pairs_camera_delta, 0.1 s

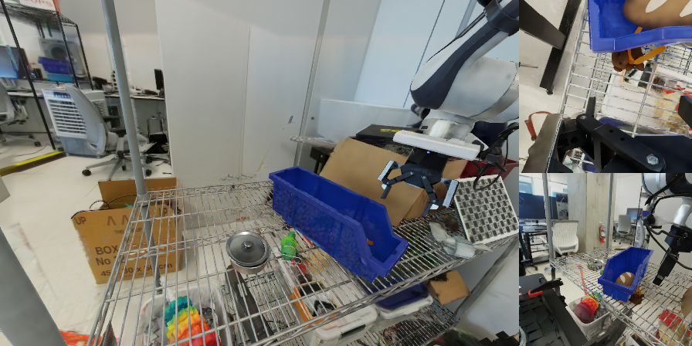R 367 89 499, -30 92 24, -60 -38 70, 85. Camera 372, 9 -91 -41

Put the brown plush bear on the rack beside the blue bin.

position x=-1 y=+0 z=+2 rotation rx=+0.0 ry=+0.1 rz=-0.1
